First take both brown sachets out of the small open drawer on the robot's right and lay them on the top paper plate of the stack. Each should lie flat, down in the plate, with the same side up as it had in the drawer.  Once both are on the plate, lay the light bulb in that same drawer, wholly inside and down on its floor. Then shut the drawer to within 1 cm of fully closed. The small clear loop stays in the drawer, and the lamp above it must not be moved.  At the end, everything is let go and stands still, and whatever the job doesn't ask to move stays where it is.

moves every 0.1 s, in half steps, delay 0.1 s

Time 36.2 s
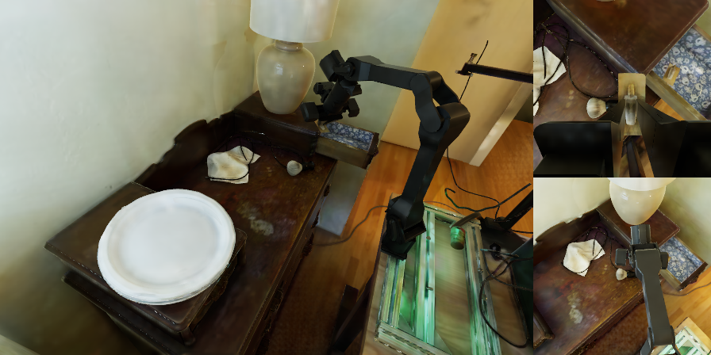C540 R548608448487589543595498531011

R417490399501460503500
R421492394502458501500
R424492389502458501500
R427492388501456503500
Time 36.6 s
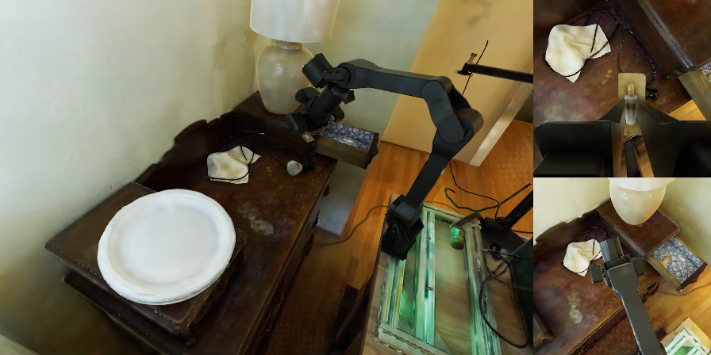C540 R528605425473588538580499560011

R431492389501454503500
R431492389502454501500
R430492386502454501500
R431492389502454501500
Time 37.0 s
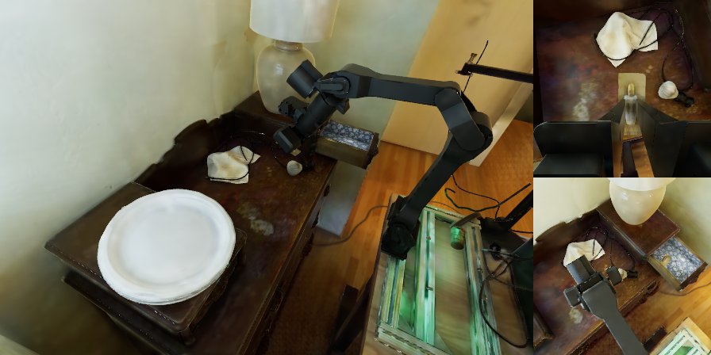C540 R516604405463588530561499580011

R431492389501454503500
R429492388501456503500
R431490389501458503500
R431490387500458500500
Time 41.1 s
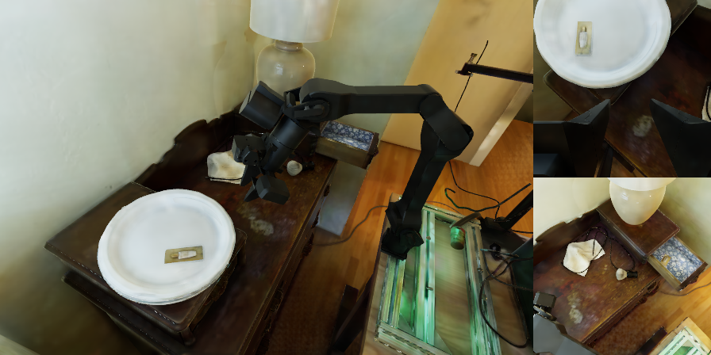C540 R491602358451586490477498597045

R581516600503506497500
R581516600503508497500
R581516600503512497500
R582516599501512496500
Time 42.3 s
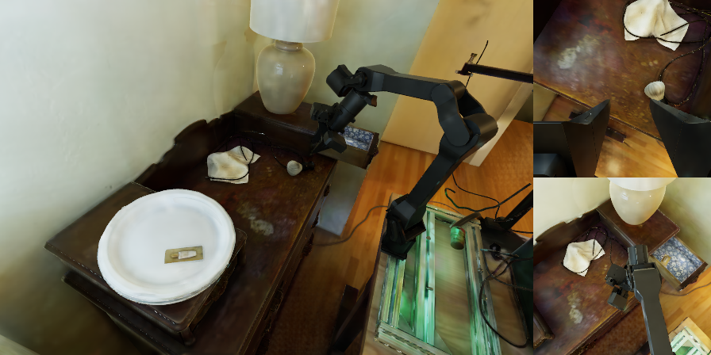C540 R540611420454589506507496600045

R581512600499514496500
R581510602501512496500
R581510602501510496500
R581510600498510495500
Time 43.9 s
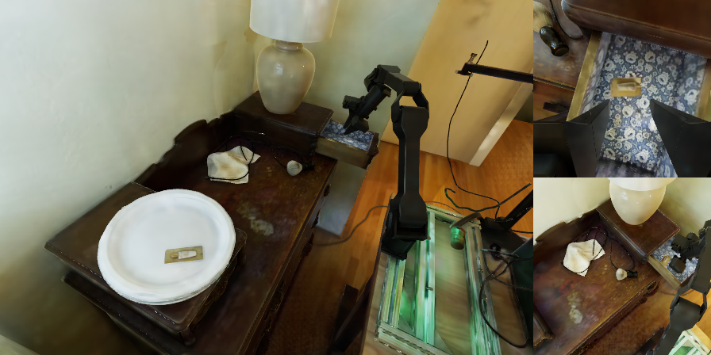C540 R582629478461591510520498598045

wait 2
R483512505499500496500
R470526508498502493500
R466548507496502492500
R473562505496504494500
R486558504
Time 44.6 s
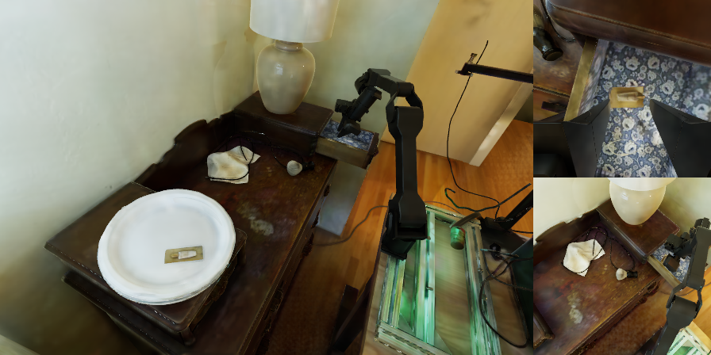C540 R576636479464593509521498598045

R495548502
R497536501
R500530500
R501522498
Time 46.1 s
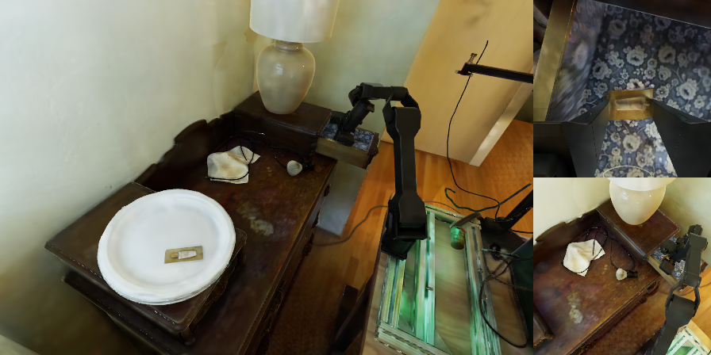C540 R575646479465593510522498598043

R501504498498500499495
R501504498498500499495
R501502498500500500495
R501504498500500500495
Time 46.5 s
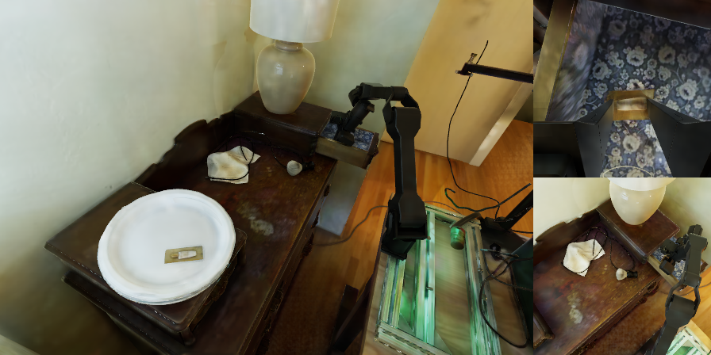C540 R575646479465593510522498598035

R501504498498500499495
R501502498498500499495
R501502498498500499495
R499502497498500499495
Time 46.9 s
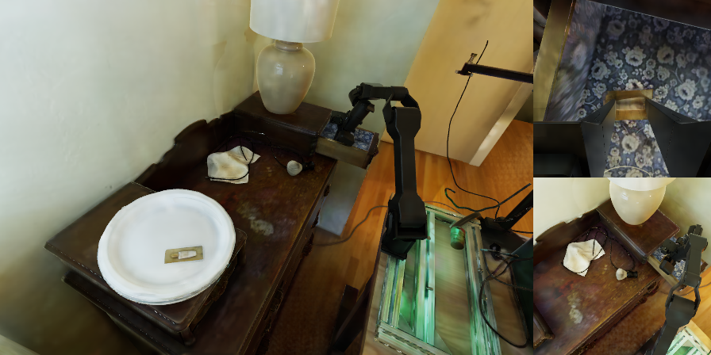C540 R575646480465593510522498598032

R498502499500500500495
R502492501500500500509
R501482496
R503472497
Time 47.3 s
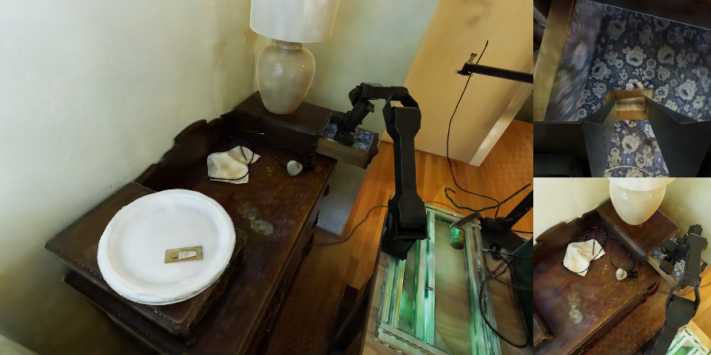C540 R575646479466593509522499598032

R507468498
R507462498
R506470500
R504472499
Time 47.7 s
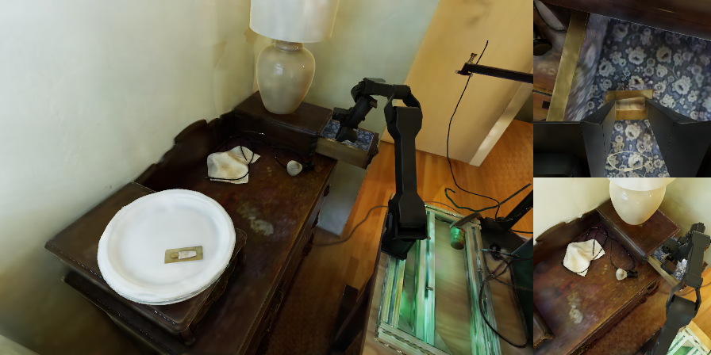C540 R577641478466594508522499598032

R510470497
R510474497
R504482499
R497492501
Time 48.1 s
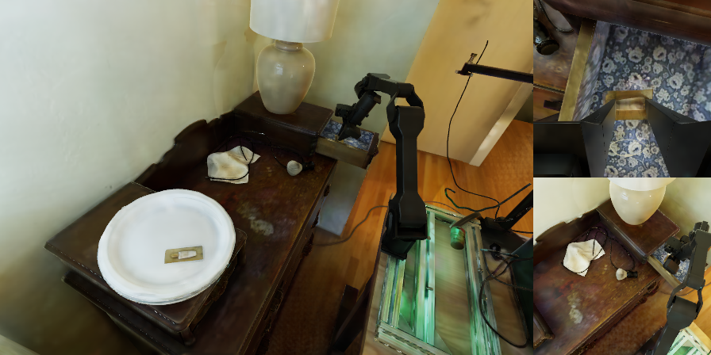C540 R578638477466594508522499598032

R495492502
R499492502
R499492502
R500494500
R499496502
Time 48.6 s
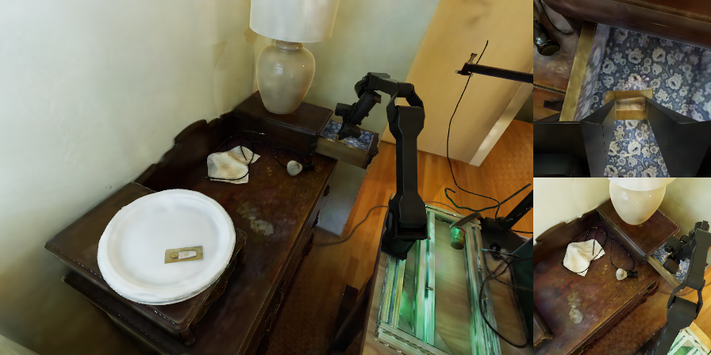C540 R578637478466593509522499598032

hold
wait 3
R498476495
R497452490501500504500
R487422483502504507500
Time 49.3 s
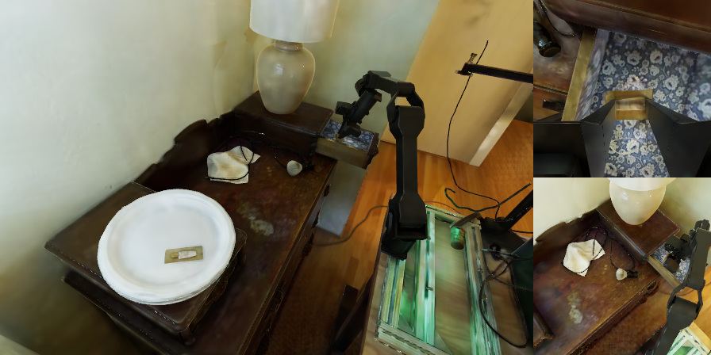C540 R578632477465593509522499598032

R476408472502506507500
R449414451502518507500
R426428434504526508500
R406454423502532507500
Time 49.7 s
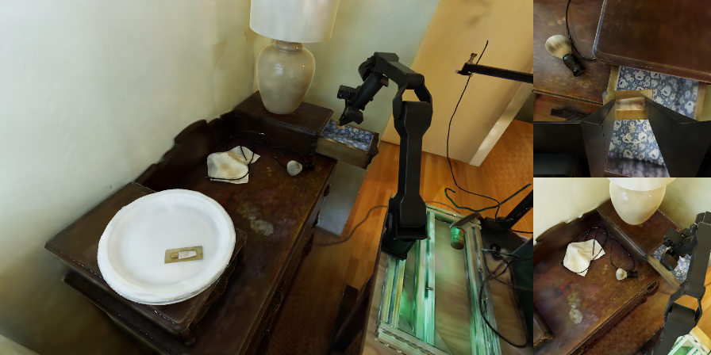C540 R571617470462591514530498595032

R403470420500534506500
R403478413500528506500
R403480409501522504500
R408482406501512504500
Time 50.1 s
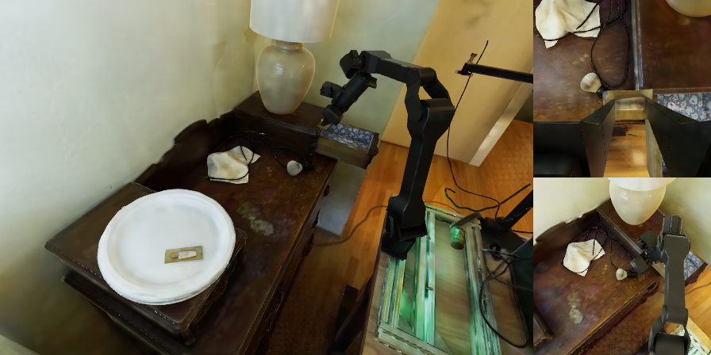C540 R549609452463590524550498587032

R410484405
R414488400501492504500
R415488396501486503500
R418490395501480503500
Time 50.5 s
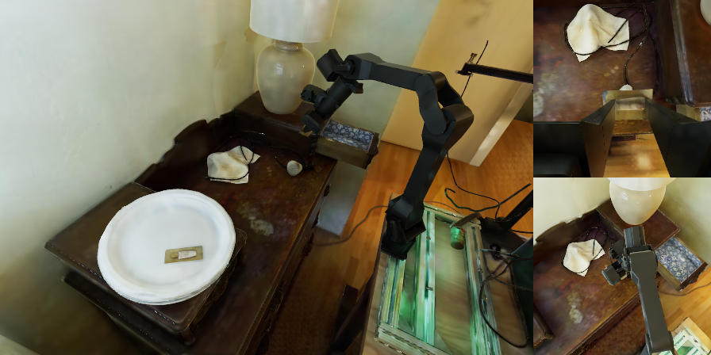C540 R531606432460589523547498588032

R420492396501474503500
R422492394501472503500
R421492394499472502500
R419490391499474502500
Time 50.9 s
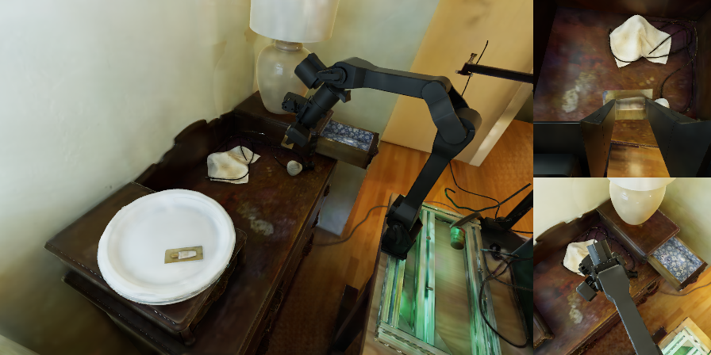C540 R516604413456588517532498595032

R421488394501474503500
R421492394499476502500
R420488396499476504500
R420488396499478504500
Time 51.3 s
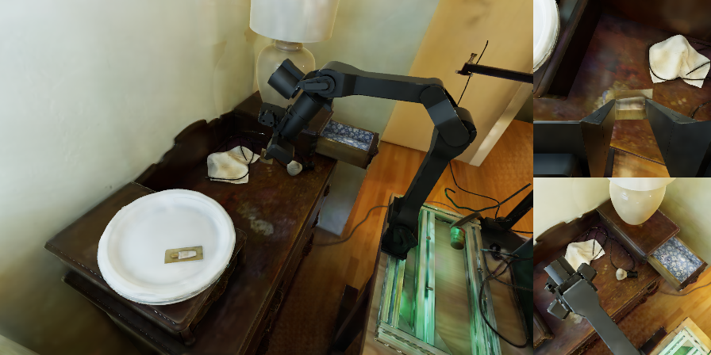C540 R500602391452587509515498599032

R421488394501478503500
R419488393501480503500
R420490396499482502500
R420492396499486502500
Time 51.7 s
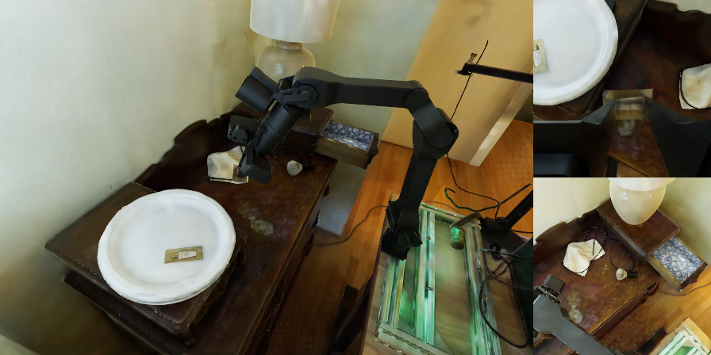C540 R483600369450586502500498600032

R418496395500486500500
R420522406501490496500
R422544420502494494500
R441560445503498492500
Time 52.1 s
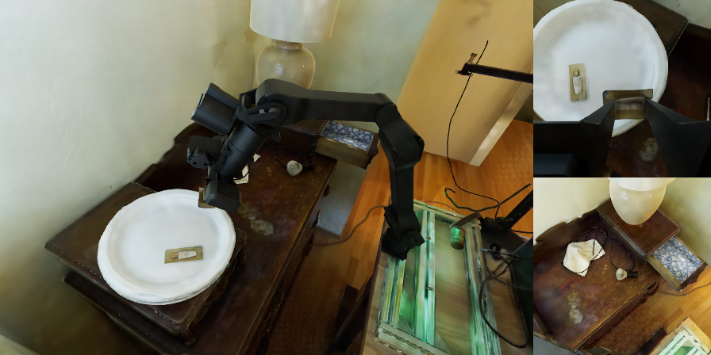C540 R467602349450587497491498600032

R456558468505500493500
R472546484503500492500
R480536491
R487524493501500496500
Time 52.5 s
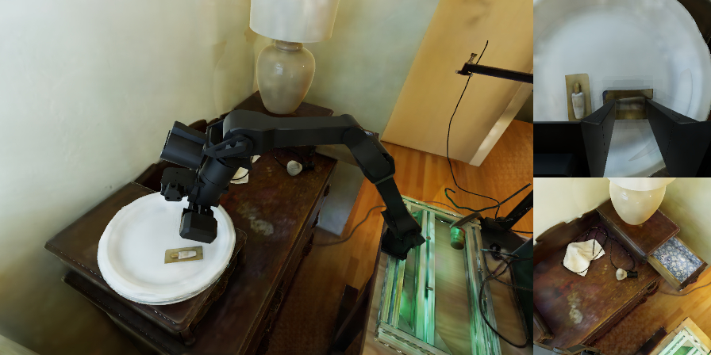C540 R459614343455589499490496599032

R492518493
R495510496
hold
hold
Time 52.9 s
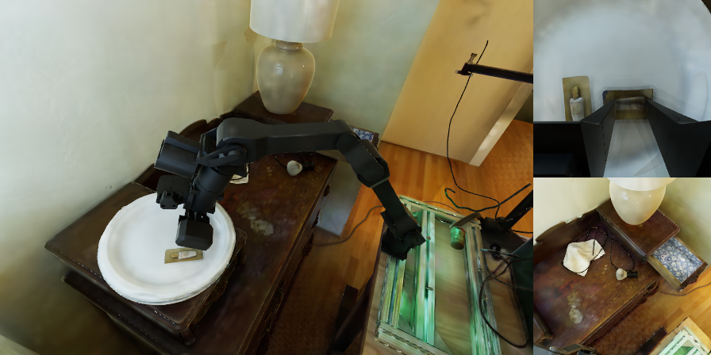C540 R458617342456590499490496599032

hold
hold
R500500500500500500525
R501502503503500499525
R501502503501500498513
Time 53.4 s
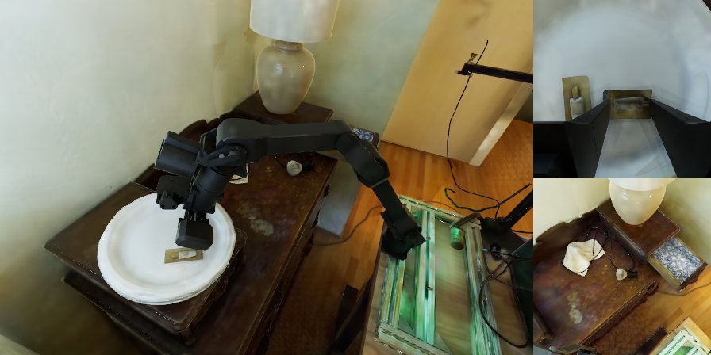C540 R458617342456590500490495599052

hold
hold
hold
hold
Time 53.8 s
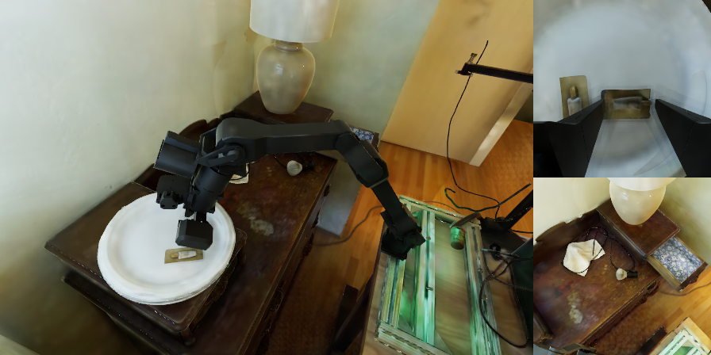C540 R458617342457590500490495599058

R507482505499500504500
R516470508
R532448518497500508500
R542434525497498509500
R565440544497492501500
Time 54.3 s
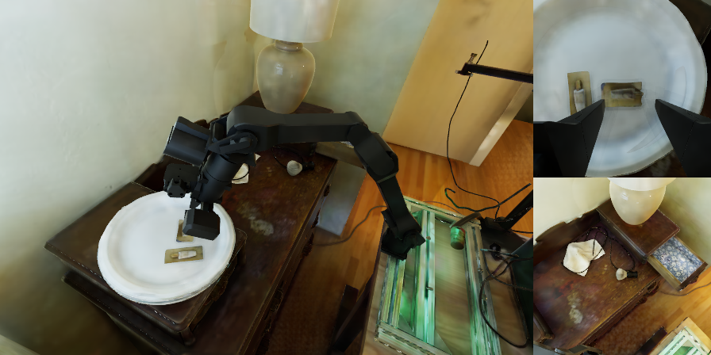C540 R462609344453588499490496599058

R580446562499486496500
R594480575503480484500
R596504582507478479500
R595524586510478478500
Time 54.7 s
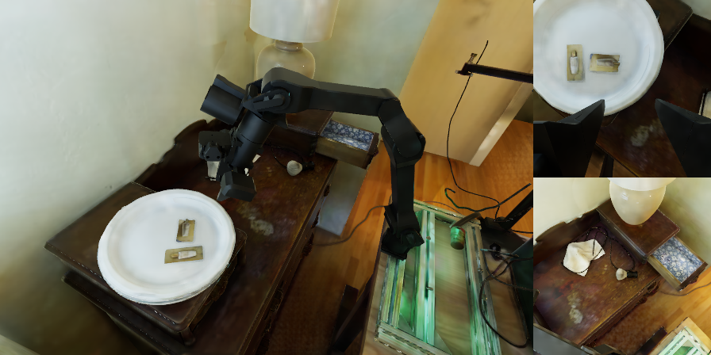C540 R478600357458591494480497598058

R592528589511480481500
R585534595511486487500
R581538596513490492500
R578542599514492496500
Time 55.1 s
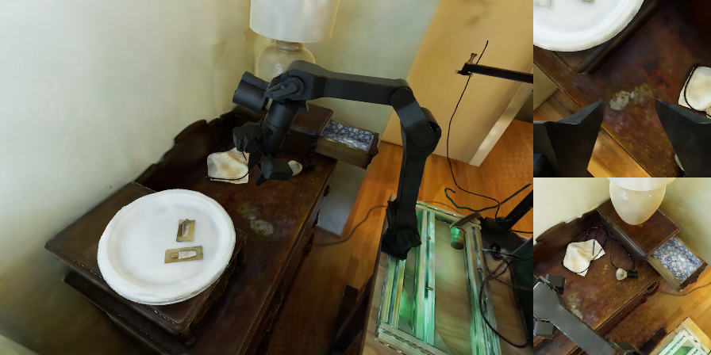C540 R498607379471596497467493594058

R575542600515494499500
R573544600515496499500
R575542600516496497500
R575542600515498495500
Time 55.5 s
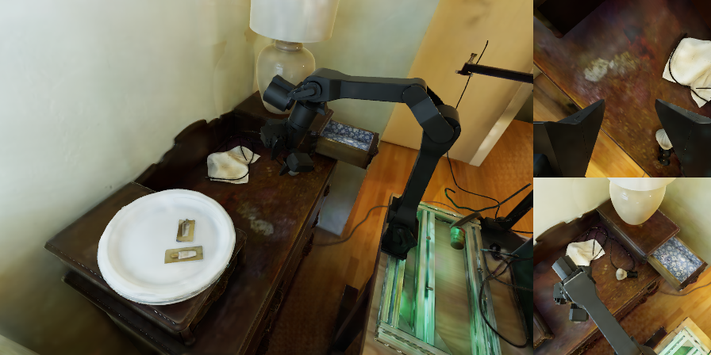C540 R511614396471596504464486592058

R575542600515498495500
R575542600515498495500
R575542600513498494500
R573538600512498491500
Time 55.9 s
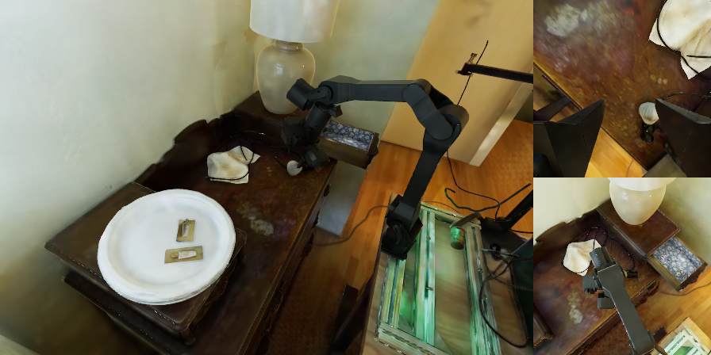C540 R528623419475596513461478589058

R573540595510498491500
R558532575509496493500
R545526560506496494500
R532518541504498495500
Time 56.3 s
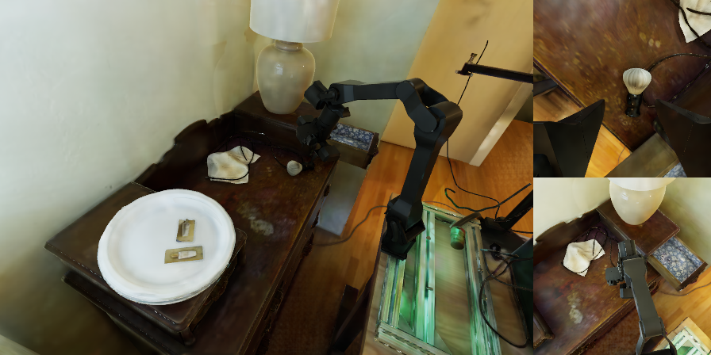C540 R539629434479596517458475587058

R525512532504498495500
R513506517
R504502506
hold
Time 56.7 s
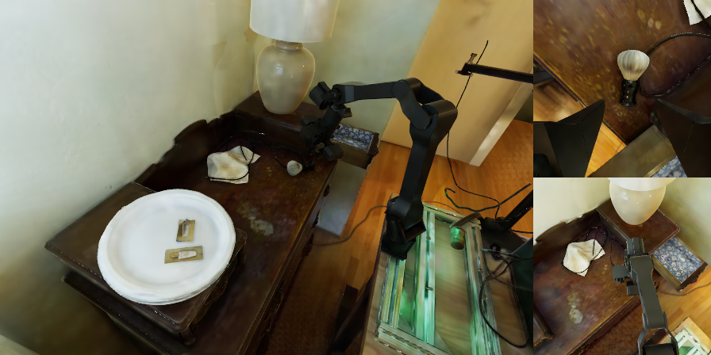C540 R544631439481596519457474586058

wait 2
R491520514502504494500
R483536526506506489500
R479558531507504487500
R481570529506504489500
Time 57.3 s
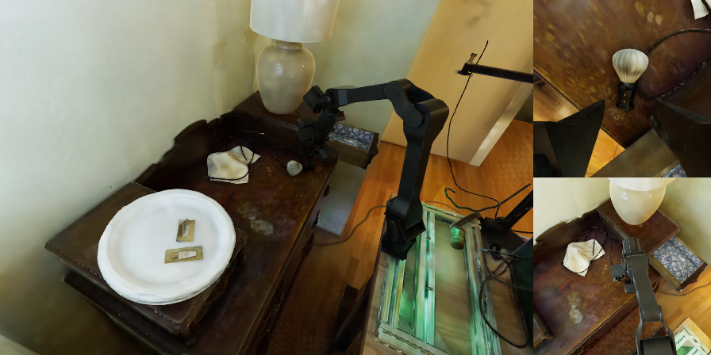C540 R541638443487597522457474587058

R490566518502502494500
R497554508
R499538502
R497528501
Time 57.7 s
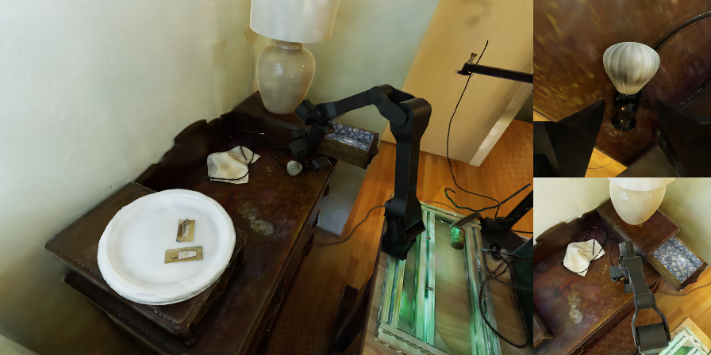C540 R540648445490597523458475587058

R500514500
R500506500
hold
hold
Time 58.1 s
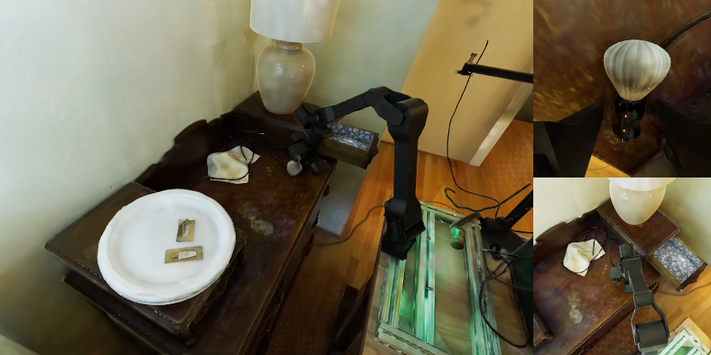C540 R540651445490597523458475587058

R500500500500500500495
R500500500502500501495
R500500500500500500495
R499498502500500500495
R500498500500500500495
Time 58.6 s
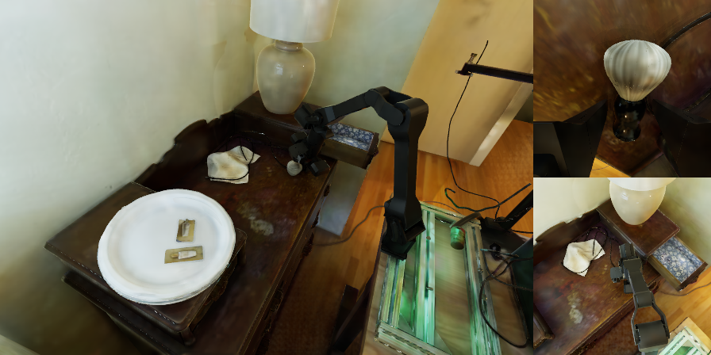C540 R540651445490597523458474587048

R500500500500500500495
R500500500500500500495
R500502500500500500495
R500500500500500500495
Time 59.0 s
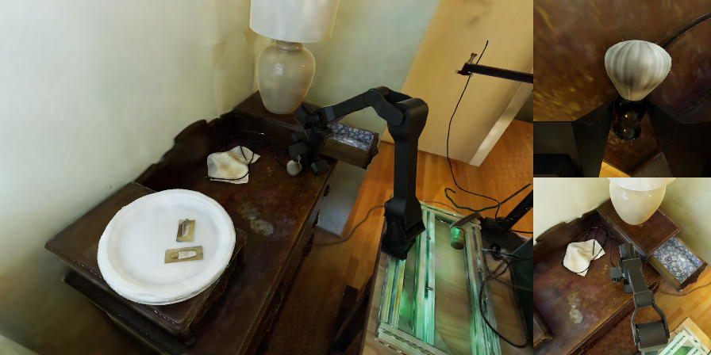C540 R540651445490597523458475587039

R500498500500500500495
R500500500500500500495
R500500500500500500495
R499498502500500500495
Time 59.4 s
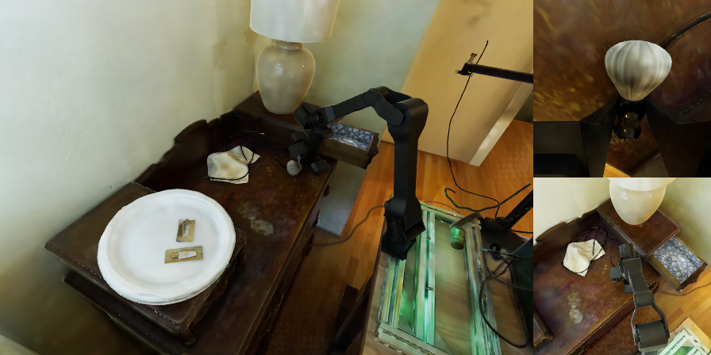C540 R540651445490597523458475587031

R501502498500500500495
R500500500500500500495
R500502500500500500495
R500500500500500500495
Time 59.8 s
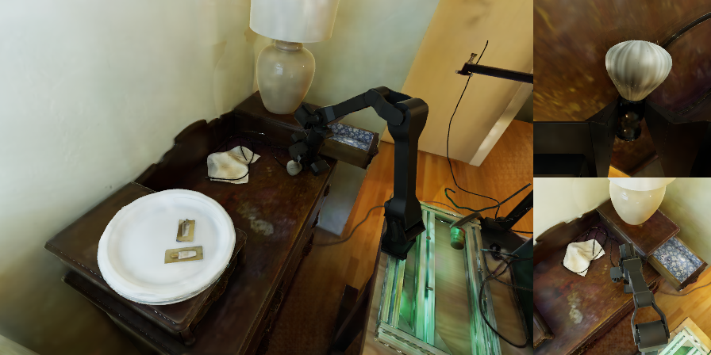C540 R540651445490597523458474587026

R500500500500500500495
R501490498500500500508
R501476498
R500474500
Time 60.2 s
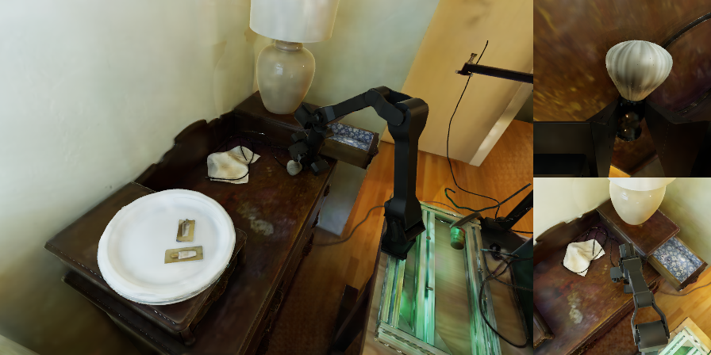C540 R540650445490597523458475587025

R499472502
R500472500
R499466502
R500476500
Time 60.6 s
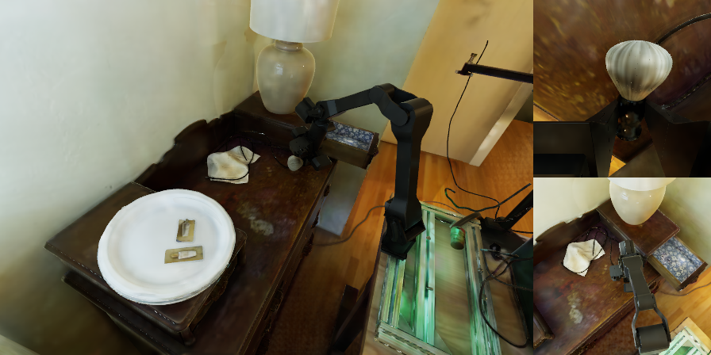C540 R540645445490597523458475587026

R502488501
hold
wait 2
R508478494497510501500
R520454490495518502500
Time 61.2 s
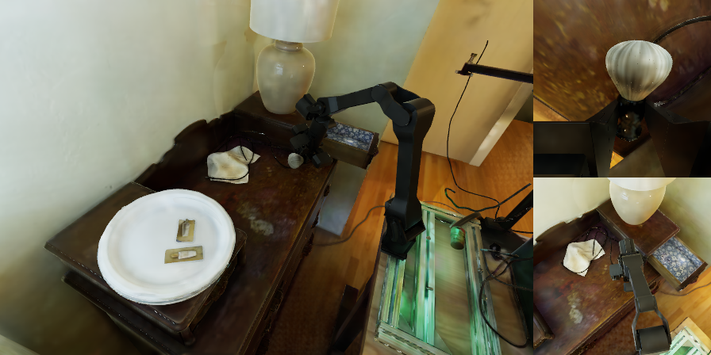C540 R540642445490597523458475587026

R532428486494530504500
R542414483492536506500
R559414500488554511500
R574420519486566516500
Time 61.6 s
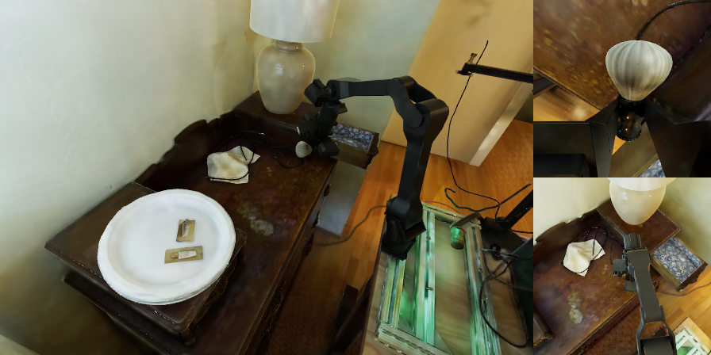C540 R547628443492598521479478595026

R582448545487572519500
R583474561489570519500
R586492577491572520500
R589496584492572523500
